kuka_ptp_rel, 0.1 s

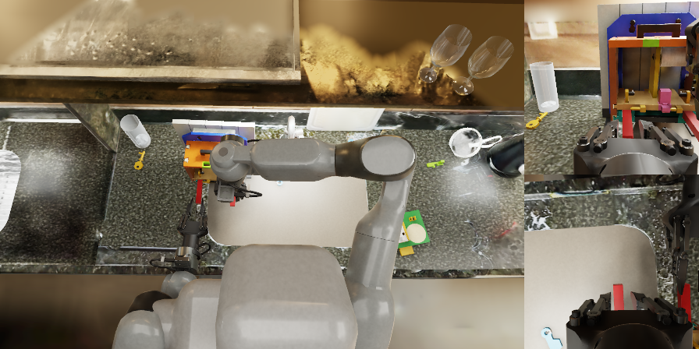R joints 47 77 -80 101 18 3 -72, 347 80 129, -5 4 -100, 5 100 4, 31. L joints -68 74 157 -138 -6 11 -16, 347 190 112, 97 -2 -26, -2 -100 0, 31. Camera 50 -5 1217, 33 -1 -94, 1 -100 1

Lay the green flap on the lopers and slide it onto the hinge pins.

R: PTP_REL {A1 -2.03, A2 -3.02, A3 2.17, A4 0.47, A5 1.63, A6 0.89, A7 -0.47}
R: GRIP(30.9)
L: GRIP(31.5)
